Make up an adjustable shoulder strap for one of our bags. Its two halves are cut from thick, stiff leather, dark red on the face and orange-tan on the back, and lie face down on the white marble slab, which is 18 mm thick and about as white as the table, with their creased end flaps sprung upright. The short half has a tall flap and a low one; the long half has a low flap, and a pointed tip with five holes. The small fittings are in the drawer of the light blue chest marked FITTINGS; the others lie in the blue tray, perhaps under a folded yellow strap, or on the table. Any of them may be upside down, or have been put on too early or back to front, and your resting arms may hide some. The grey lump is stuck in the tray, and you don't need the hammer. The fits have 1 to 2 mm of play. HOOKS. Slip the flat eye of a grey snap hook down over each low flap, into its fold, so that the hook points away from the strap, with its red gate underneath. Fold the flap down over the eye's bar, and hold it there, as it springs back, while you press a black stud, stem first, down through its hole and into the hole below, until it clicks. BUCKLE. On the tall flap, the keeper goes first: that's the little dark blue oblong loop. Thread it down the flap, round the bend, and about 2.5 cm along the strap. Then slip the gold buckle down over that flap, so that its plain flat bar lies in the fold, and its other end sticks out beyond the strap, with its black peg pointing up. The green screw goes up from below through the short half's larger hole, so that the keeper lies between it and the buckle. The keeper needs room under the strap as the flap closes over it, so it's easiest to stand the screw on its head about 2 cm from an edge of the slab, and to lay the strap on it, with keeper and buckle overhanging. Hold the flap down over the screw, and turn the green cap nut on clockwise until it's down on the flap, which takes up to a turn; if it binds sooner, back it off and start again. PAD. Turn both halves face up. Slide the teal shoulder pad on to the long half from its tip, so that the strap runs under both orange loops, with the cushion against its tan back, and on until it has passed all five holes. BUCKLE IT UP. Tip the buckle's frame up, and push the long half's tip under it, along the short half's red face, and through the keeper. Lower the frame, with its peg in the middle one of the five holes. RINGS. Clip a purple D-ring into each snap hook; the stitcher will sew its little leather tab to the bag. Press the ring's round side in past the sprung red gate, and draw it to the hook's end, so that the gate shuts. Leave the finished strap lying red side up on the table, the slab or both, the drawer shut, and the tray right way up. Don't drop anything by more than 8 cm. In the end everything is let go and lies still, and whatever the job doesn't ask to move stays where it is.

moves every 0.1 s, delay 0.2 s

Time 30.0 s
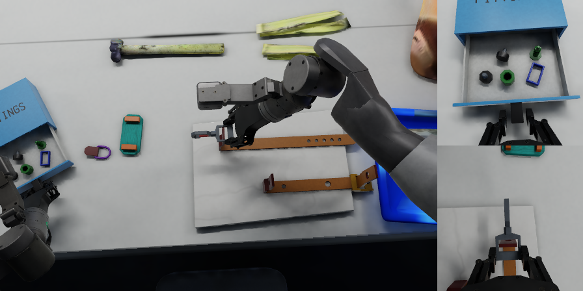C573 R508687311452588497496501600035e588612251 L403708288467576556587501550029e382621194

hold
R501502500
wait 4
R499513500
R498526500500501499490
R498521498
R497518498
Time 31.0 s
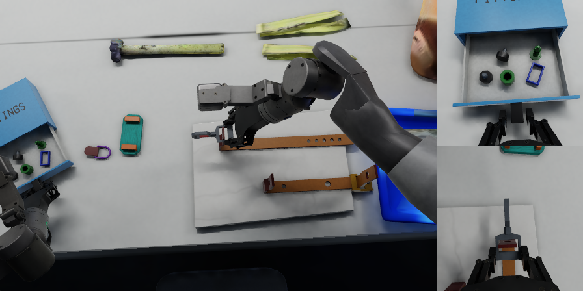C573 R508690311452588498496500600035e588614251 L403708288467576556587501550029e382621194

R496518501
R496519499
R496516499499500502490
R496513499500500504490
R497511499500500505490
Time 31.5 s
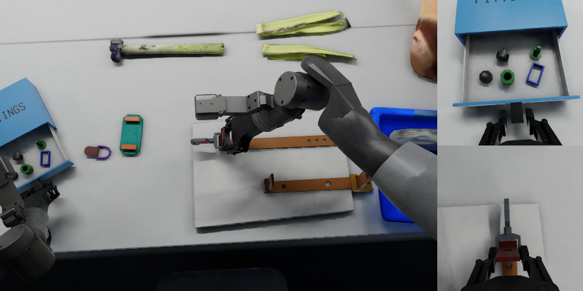C573 R506700311453588498497501600035e585619251 L403708288467576556587501550029e382621194

R497508499499500504490
R498506500499500503490
R497506499500500503490
R497506499500500503490
R497507499499500503490
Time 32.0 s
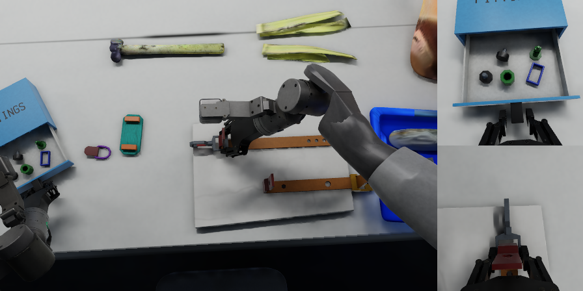C573 R505705311447585497496501600035e585623251 L403708288467576556587501550029e382621194

R498503500
R498501499500500501515
R499501499500500501515
R499500499500500500511
hold
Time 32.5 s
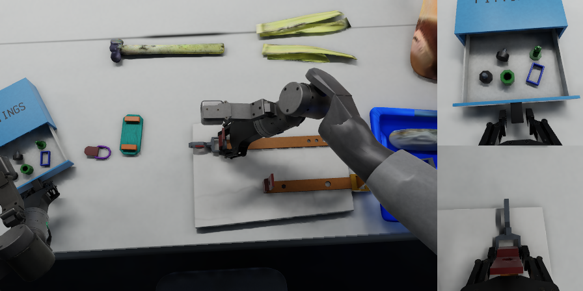C573 R504707311445583497496501600042e584625250 L403708288467576556587501550029e382621194

hold
hold
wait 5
R509488501 L500492500
R517475501 L500483500
R524471499 L500480501
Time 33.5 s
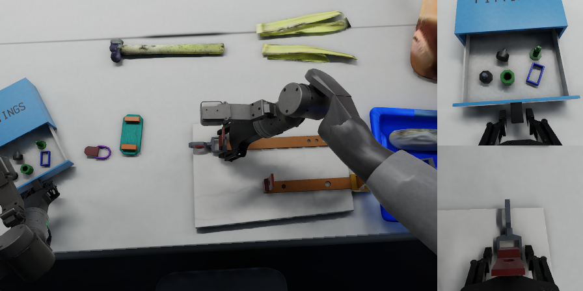C573 R505706310445583497496501600049e586624250 L403707288467576556587501550029e382621194

R526474494 L500483501
R528477491 L500485501
R517484494 L500490501
R517484494 L500496516496499497500
R521480491 L500500529491498495500
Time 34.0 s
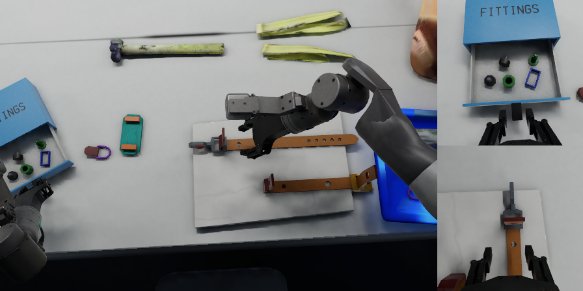C573 R517694309445583497496501600049e597617246 L403700288467576556587501550029e381619193

R528477493500501499500 L498496541492498495500
R518484495 L498497529496499497500
R519485494 L497498528495498497500
R524483491 L499501532491498495500
R530480492501500499500 L498497540491498494500
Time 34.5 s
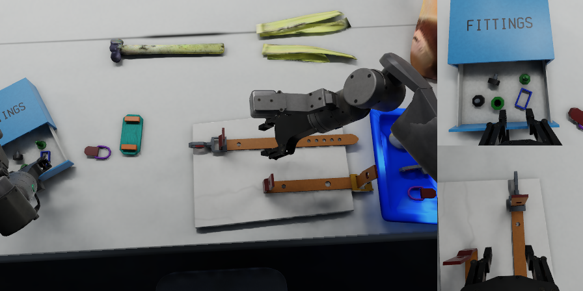C573 R527685305445584497497501600049e606612242 L402700300472585545586500552029e385621203

R520486495 L497497527495498496500
R521488494 L497497513e507509509
R527488490500499499500 L500500503e502509501
R534486490 L501503499
R521491494 L500502499
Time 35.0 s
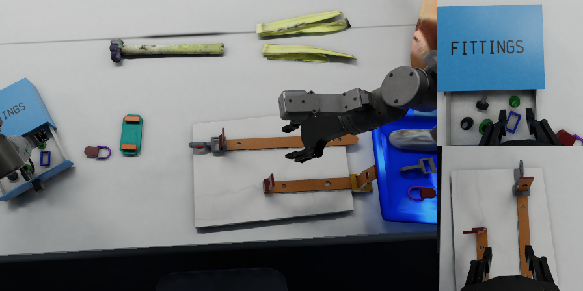C573 R539677302446584497496501600049e614608235 L401699312477590537584500554029e390623215

R522494494500500498500e509489489
R529495490e511488486
R536492489
R523495493
R523498493500500499500
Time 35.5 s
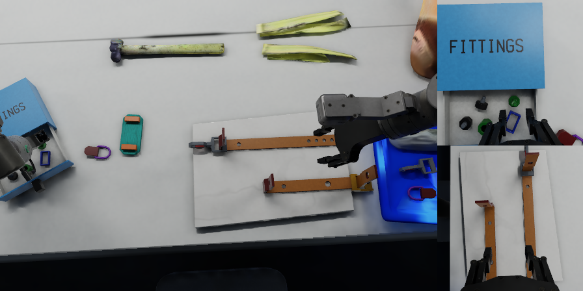C573 R553673298448585497496501600049e620604228 L401700312477590536584500554029e391624215

R530499490500499498500
R537498489
R523499493500500499500 Le501506499
R524500493501501498500e506492488 Le501507499
R530501490501500497500e507492486
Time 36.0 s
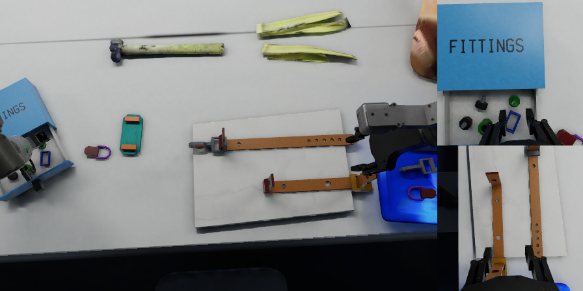C573 R567671294449586497496501600049e625603221 L401700312477590536584500554029e391624215

R537500489500500497500
R523500493
R520511494500500497500
R523521492501500495500
R523522491500500496500
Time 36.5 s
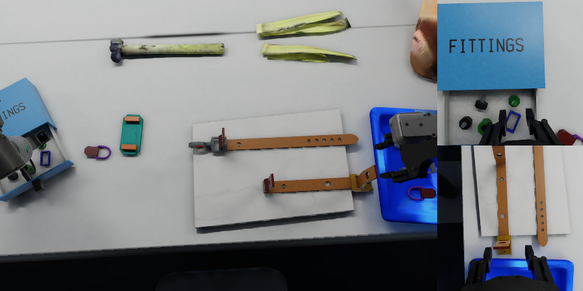C573 R580672291453588498496500600049e628602215 L402700312477590536584500554029e391626214

R512527494
R504535498500500498500
R502538497e496501508
R500527496e496498508
R502521498
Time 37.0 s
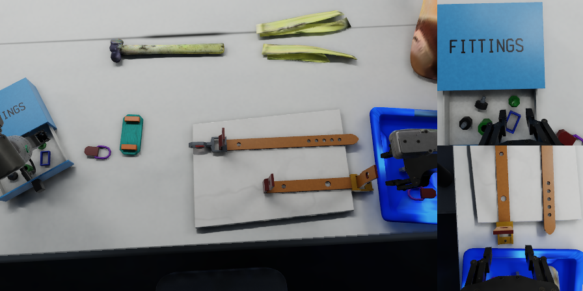C573 R587685289457590500496498600049e629604214 L401700312477590536584500554029e391626214

R501519500
R500519498
R500516498499500499500
R500513498
R500511498
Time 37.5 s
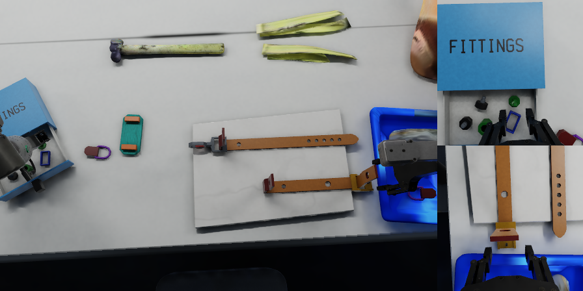C573 R587695289458591500496498600049e628604217 L401700312477590536584500554029e391626214

R501510498 Le501505500
R500510499 Le501506499
R500509499
R500509499
R500506499
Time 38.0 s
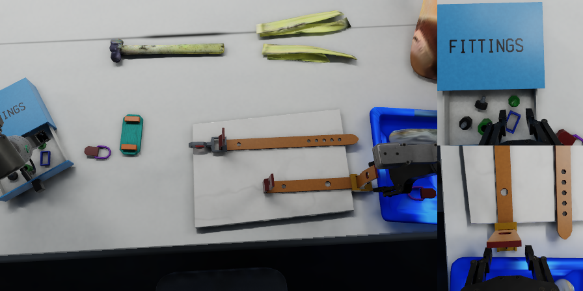C573 R587700289458591499496499600049e627605218 L402700312477590536584500554029e391627214

R500504498
R500502499
Re498496503
hold
hold
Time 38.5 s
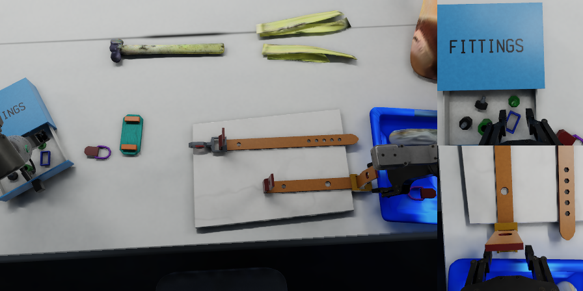C573 R587702289458591499496499600049e627606219 L401700312477590536584499554029e391627214

hold
hold
hold
hold
hold
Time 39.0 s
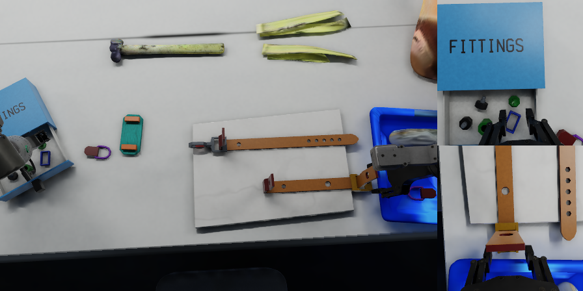C573 R587702289458591499496499600049e626605219 L401700312477590536584500554029e391628214

hold
R496507500500500499500 L498508502500498501500
R494514499500499498500 L497515505500496501500
R494515497 L498516504499496500500
R496513497 L498513503
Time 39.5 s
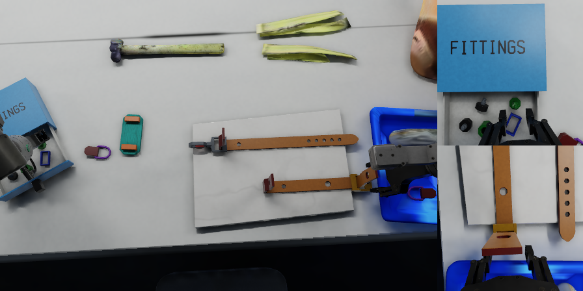C573 R586703289459591500496498600049e626605220 L401702313476590536583500555029e392628215

R497510498 L498511504
R497509498 L498510503
R498507498 L499507502
R498507498 L499503501500500500471
R498507499 L500501500500500500471
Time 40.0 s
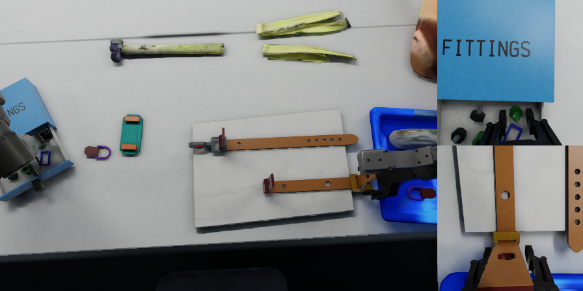C573 R584708289460592499494499600049e625606222 L400707314475590535582501558029e394630217

R497508499 L501501500500500500482
R497506499 L501501500500500500491
R499504498499500499476 L501501500500500500491
R500502499499500499476 L501500500500500500491
R500501499500500500484
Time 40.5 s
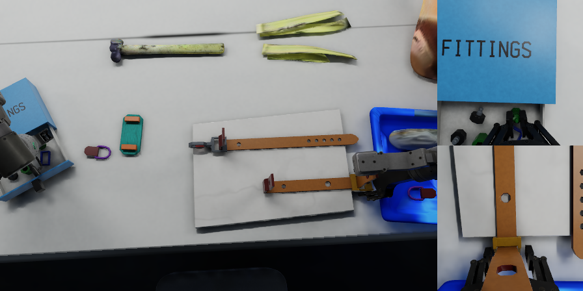C573 R583711288460592499495499600044e624607223 L399708314475590535582501558010e394631217

R500501499500500500489
R500501499500500500489
R500501499500500500489
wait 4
R500496499 L500486500
R500491499 L500472500
R498486501 L510469498501503500491
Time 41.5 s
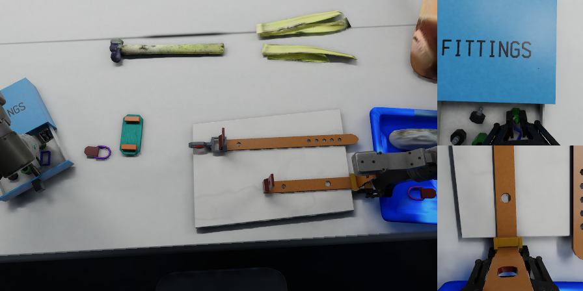C573 R583711288460592499495499600036e624607223 L400707314475591534582501558010e394630217

R498484503 L523475493501507499491
R498487503 L522485493500506499491
R498486503 L521492493500506500491
R498484503 L527497490500507500491
R497482504 L533499487500509500491
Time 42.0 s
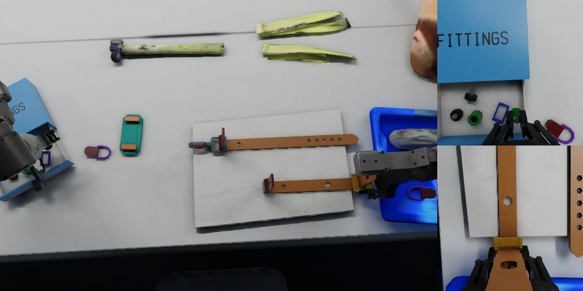C573 R582706287461592498495500600036e625605221 L409698311479591535586501551010e392628216

R498488504 L518500492500505500491
R498488503 L518500492500505500491
R499485502 L525500489500506501491
R498481503 L533501486499508500491
R498487504 L520501493500505500491
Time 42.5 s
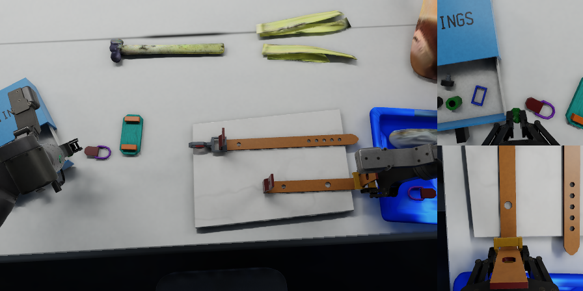C573 R581701287461592498494500600036e626604220 L422698307483591537591501540010e392628215

R499494504 L519500493500505500491
R500497503 L526500490500507500491
R500497502 L535501487500509500491
R500497502 L519501492500505500491
R500498502 L519500492500505500491
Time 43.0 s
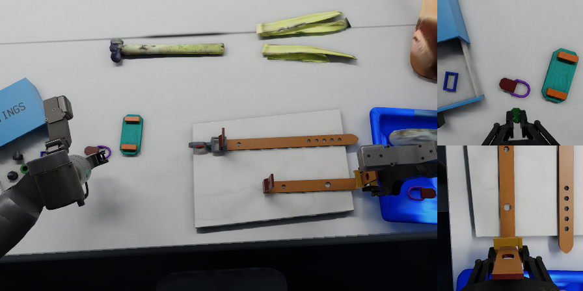C573 R580697287460592498494500600036e627603219 L436698302488592538596501529010e393629217

R501498502 L526500490501507500491
R501499502 L535501487501509500491
R500499501e498495503 L520501492500505500491
Re498495503 L520500493500505500491e504494507
L526500491501507500491e505494509
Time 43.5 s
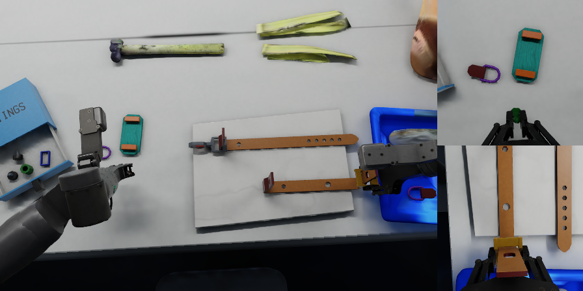C573 R581697288460592499495499600036e627603219 L450699297493592539599501517010e396631219

L534499489501509500491
L520499494501505500491
L520498494501505500491
L526499491501507500491
L535500488501509500491e512497513
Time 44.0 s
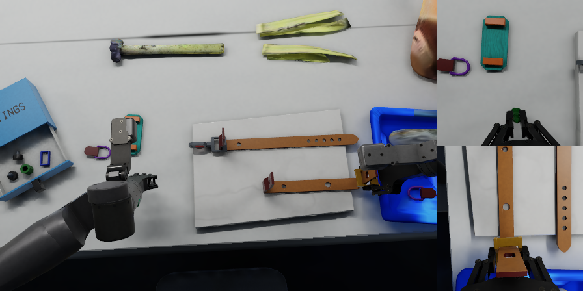C573 R581697288461592499495499600036e626602219 L462700292497592540600501506010e399631223

L520500494501505500491e507493510
L520498495502505500491
L526499492502507500491
L532500488501509500491
L520500493501505500491
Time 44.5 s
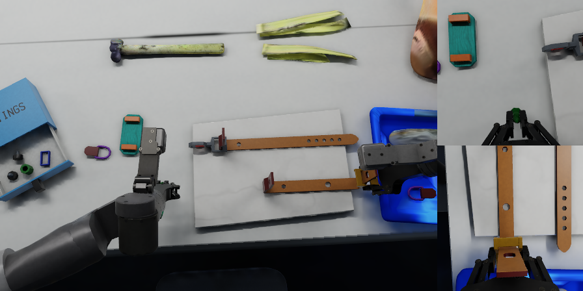C573 R581697288461592499495499600036e626601219 L478700287503591541600500492010e403630228

L516500495501504500491e508492510
L515500495501504500491e508489510
L515497497501504500491
L512498498501503500491
L510498499
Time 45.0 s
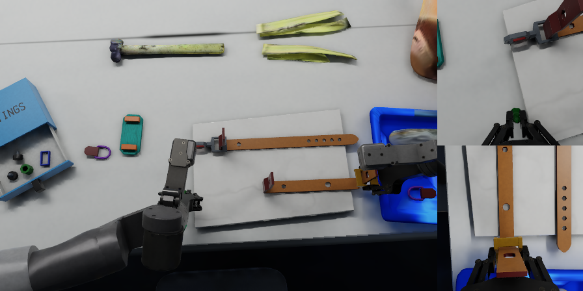C573 R581697288461592499495499600036e626601219 L487701283506591541599501484010e408629233

L507499500501501500491e505491506
L507499500501502500491e505489506
L506497501
L506498500501501500491
L506499500501502500491
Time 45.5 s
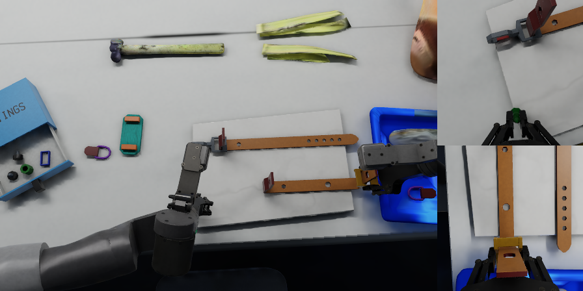C573 R581697288460592499495499600036e626601219 L492701282508591541598501480010e411627236

L503498501
L501498502e501493502
L500498502e500493502
L500498503
L500498502
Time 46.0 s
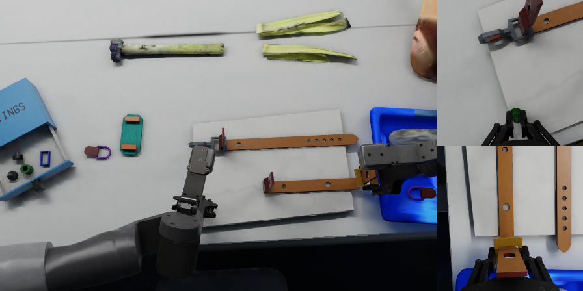C573 R581697288460592499495499600036e626601219 L494701281508591541598501478010e412626237

L500498503
L500498502
L500499502
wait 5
R500498499 L501508501500498499491
R500495498 L502515501
R501481498 L501517498
R502469499 L501513497
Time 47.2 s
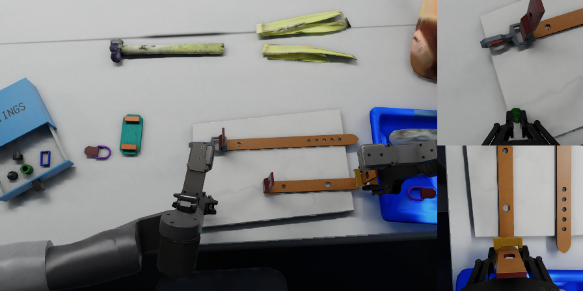C573 R580696288460592499494499600036e627601218 L494703283509590543598500480010e412626237

R501463502 L500507498500499500517
R501463503 L500504498500500500517e502494503
R501463502 L500502498499500500514e502492503
R501462502
R500466503503498498490
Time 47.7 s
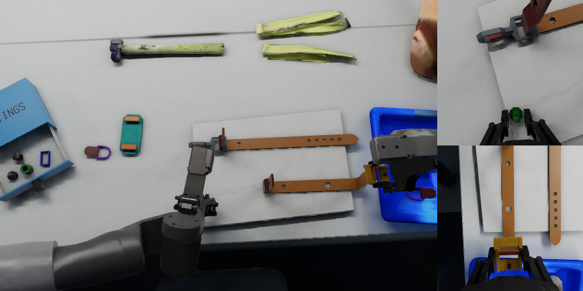C573 R580681287460592498494500600036e628598215 L494706282508590543598500481024e413627237

R499470505506496497490
R496482505510492496490
R494491506513489494490
R492496505513488493490e501493493
R492495506513488493490e501493494 Le501493503
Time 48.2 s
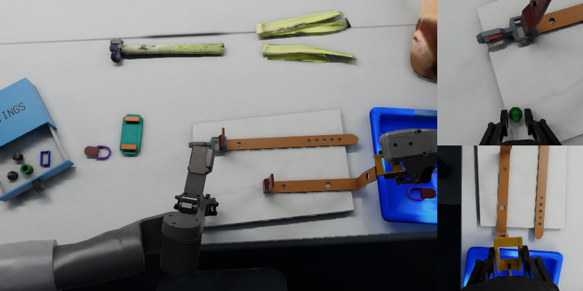C573 R579668289465594505486490598036e629595211 L494706282508590542598500481025e413626238

R494496505513487492490 Le502492503
R493496505513487493490 L500498501
R493497505512488493490
R493496505512488492490
R493496504512487492490
